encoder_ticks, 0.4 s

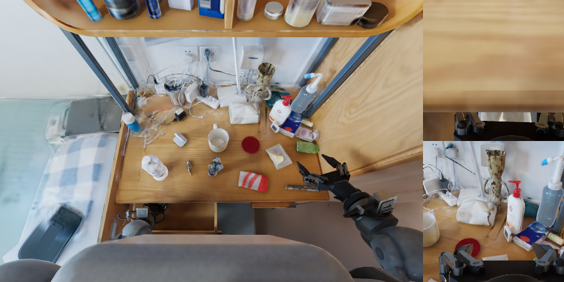R joints 44 -62 -106 139 40 -19 -18, 300 -328 228, 80 22 -56, 28 -96 1, 89. L joints 92 -52 2 -96 -43 8 -30, 220 242 -143, 57 1 -82, 1 -100 0, 70. Camera 113 -7 834, 38 0 -93, 1 -100 0
2548,1340,845,3628,2506,1830,1843,89,3089,1457,2068,961,1562,2141,1703,70

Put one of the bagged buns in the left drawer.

2548,1340,845,3628,2506,1830,1843,89,3085,1457,2071,965,1561,2146,1706,81
